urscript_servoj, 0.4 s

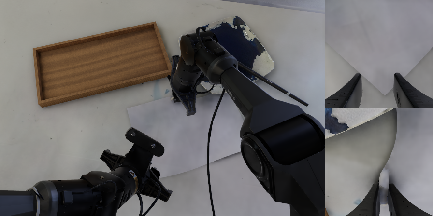R joints 23 135 -109 8 64 96, 395 -23 14, -3 14 -99, -93 -38 -2, 8. L joints -72 95 -42 42 28 -81, 183 27 49, 38 -15 -91, -39 -92 -1, 34. Camera 81 -29 644, 40 6 -92, 16 -99 0
servoj([0.4100, 2.3592, -1.9003, 0.1438, 1.1254, 1.6668]) # right
rq_move(233) # right
servoj([-1.2513, 1.6545, -0.7366, 0.7316, 0.4847, -1.4102]) # left
rq_move(167) # left

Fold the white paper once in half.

servoj([0.4060, 2.3221, -1.9020, 0.1413, 1.1563, 1.6698]) # right
rq_move(255) # right
servoj([-1.2492, 1.6957, -0.7723, 0.7404, 0.4760, -1.4215]) # left
rq_move(170) # left
